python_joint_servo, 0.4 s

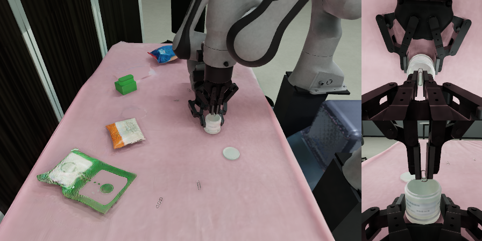R joints 6 39 7 -126 84 110 152, 415 69 25, -18 94 -29, 98 19 -1, 47. L joints -28 5 5 -147 -1 153 9, 414 76 85, 0 0 -100, -97 -24 0, 7. Camera 481 653 507, 5 -77 -64, -100 -6 0
right.servo_j([0.100, 0.687, 0.124, -2.191, 1.473, 1.929, 2.648])
right.gripper.move(0.047)
left.servo_j([-0.493, 0.093, 0.092, -2.571, -0.010, 2.669, 0.152])
left.gripper.move(0.007)

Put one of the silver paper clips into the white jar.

right.gripper.move(0.007)
left.servo_j([-0.492, 0.091, 0.092, -2.577, -0.012, 2.667, 0.156])
left.gripper.move(0.000)
